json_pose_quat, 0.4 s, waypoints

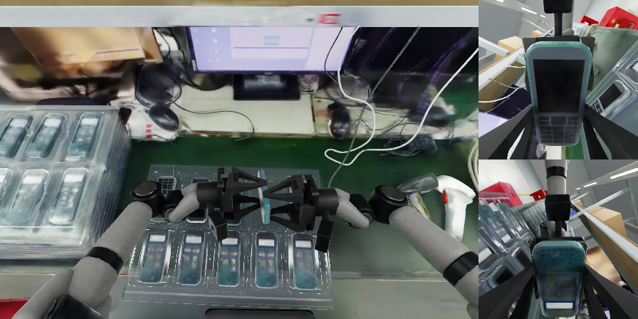R 383 25 165, -5 100 0, 47 3 88, 53. L 415 37 148, 5 -100 0, -45 -2 -89, 53. Camera 194 78 700, 48 1 -88, 1 -100 -1
{"right": {"position": [0.383, 0.025, 0.165], "rotation": [0.187, -0.156, -0.691, -0.680], "gripper": 0.053}, "left": {"position": [0.415, 0.037, 0.148], "rotation": [0.149, 0.181, -0.683, 0.692], "gripper": 0.053}}

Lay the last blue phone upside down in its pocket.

{"right": {"position": [0.382, 0.025, 0.165], "rotation": [0.187, -0.151, -0.694, -0.678], "gripper": 0.067}, "left": {"rotation": [0.147, 0.178, -0.684, 0.692], "gripper": 0.042}}
